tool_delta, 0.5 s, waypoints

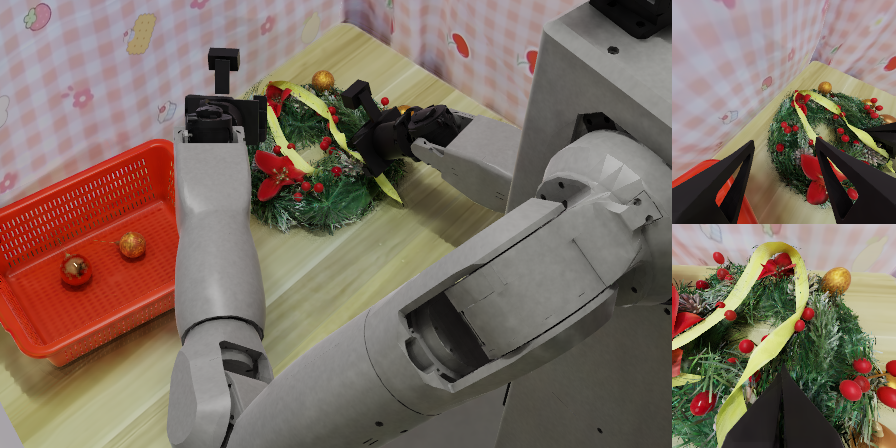R 28 1290 1151, -58 67 47, 63 0 77, 0. L -157 1172 1118, 6 60 80, 100 -1 -7, 73. Base. Camera 1338, 0 79 61, 100 0 0

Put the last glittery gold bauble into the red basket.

R495500502500497500500 L538559589470492524501 B500500500
